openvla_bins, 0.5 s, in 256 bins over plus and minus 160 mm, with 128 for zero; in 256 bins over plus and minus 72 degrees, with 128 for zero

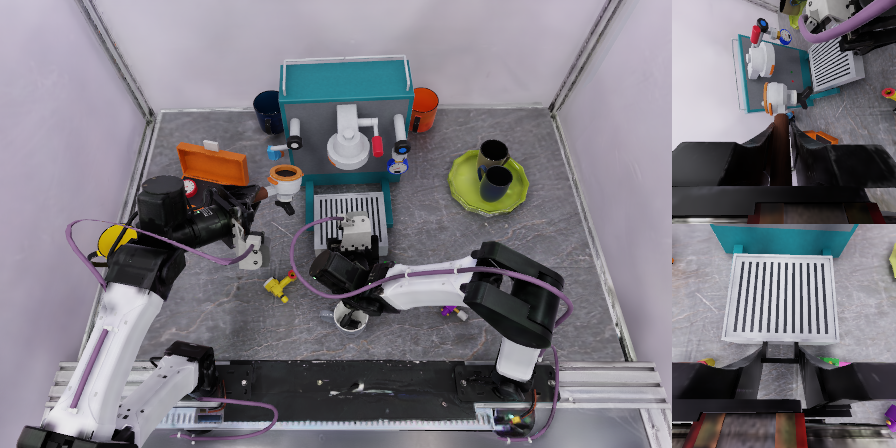R 35 71 991, -3 -49 87, 100 -6 -1, 52. L -144 -48 797, 76 -31 57, -8 83 56, 22. Camera 952, -2 -49 -87

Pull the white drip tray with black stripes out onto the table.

128 128 128 128 128 128 34 128 128 128 128 128 128 0
